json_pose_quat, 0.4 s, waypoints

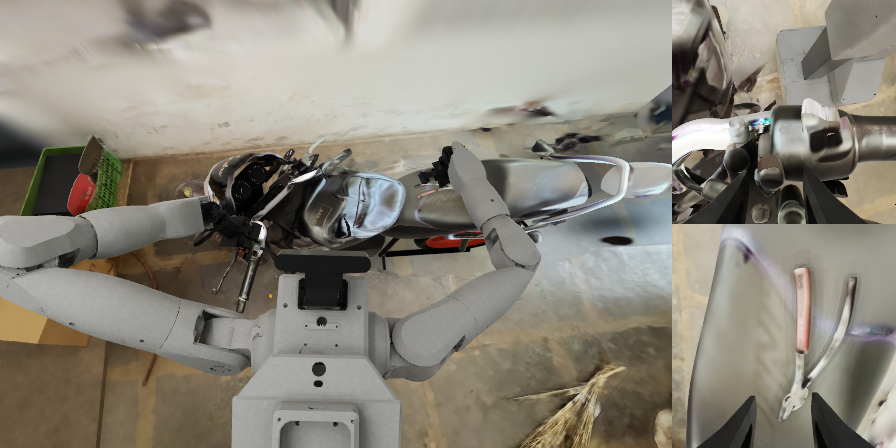R 646 -454 1033, -5 -4 -100, 94 33 -6, 33. L 320 259 1204, -15 -40 -90, -98 16 10, 32. Camera -7 -21 2316, 34 -1 -94, 2 -100 1
{"right": {"position": [0.646, -0.454, 1.033], "rotation": [0.008, -0.579, -0.815, 0.032], "gripper": 0.033}, "left": {"position": [0.320, 0.259, 1.204], "rotation": [0.195, 0.640, -0.736, 0.104], "gripper": 0.032}}

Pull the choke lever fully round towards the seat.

{"right": {"position": [0.646, -0.453, 1.033], "rotation": [0.006, -0.577, -0.816, 0.038], "gripper": 0.034}, "left": {"position": [0.321, 0.258, 1.203], "rotation": [0.193, 0.640, -0.736, 0.107], "gripper": 0.030}}
